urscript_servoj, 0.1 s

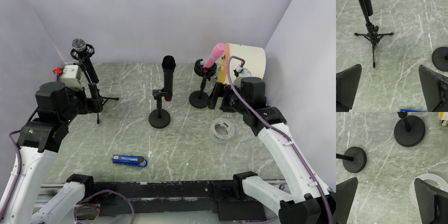R joints 11 60 56 -31 -6 17, 305 -214 232, 78 27 -56, 10 -95 -30, 86. L joints -9 49 60 -37 -4 -6, 279 270 290, 90 -6 -43, -4 -100 6, 86. Camera -124 6 855, 52 -3 -85, -2 -100 2
servoj([0.1957, 1.0478, 0.9811, -0.5372, -0.1057, 0.3013]) # right
rq_move(0) # right
servoj([-0.1655, 0.8538, 1.0433, -0.6371, -0.0755, -0.1035]) # left
rq_move(0) # left

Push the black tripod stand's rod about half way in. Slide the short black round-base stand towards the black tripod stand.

servoj([0.2228, 1.0388, 0.9534, -0.4987, -0.0871, 0.3076]) # right
rq_move(118) # right
servoj([-0.1765, 0.8562, 1.0331, -0.6154, -0.1017, -0.1153]) # left
rq_move(119) # left
